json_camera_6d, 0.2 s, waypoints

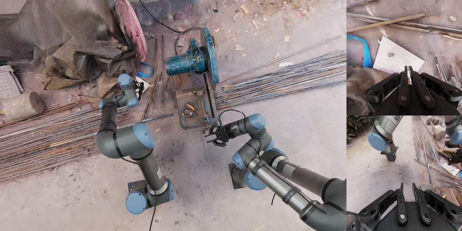R 198 132 1138, -67 35 66, -35 -93 14, 29. L -289 -173 1459, -2 11 99, -17 98 -11, 9. Camera 1467, 0 -16 -99
{"right": {"position": [0.198, 0.132, 1.138], "rotation": [-0.659, 0.134, -0.740, -0.349, -0.926, 0.142], "gripper": 0.029}, "left": {"position": [-0.289, -0.173, 1.459], "rotation": [0.985, 0.172, 0.003, -0.170, 0.979, -0.110], "gripper": 0.009}}

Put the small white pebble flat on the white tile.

{"right": {"position": [0.197, 0.132, 1.138], "rotation": [-0.659, 0.134, -0.740, -0.348, -0.927, 0.142], "gripper": 0.029}, "left": {"position": [-0.289, -0.171, 1.469], "rotation": [0.985, 0.173, 0.004, -0.171, 0.979, -0.110], "gripper": 0.000}}
